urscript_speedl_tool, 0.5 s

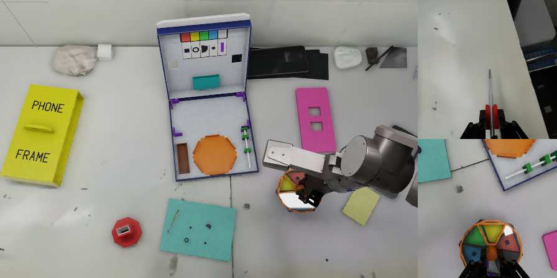R 205 791 175, -19 98 6, 31 0 95, 15. L -495 809 64, 51 85 -8, -20 3 -98, 18. Camera 863, 1 94 34, 100 -1 0

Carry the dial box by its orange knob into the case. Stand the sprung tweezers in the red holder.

speedl(in_tool([0.121, 0.020, -0.003, 0.01, 0.00, -0.04]), a=5) # right
rq_move(255) # right
speedl(in_tool([0.050, -0.012, 0.005, 0.01, -0.01, 0.36]), a=5) # left
rq_move(255) # left
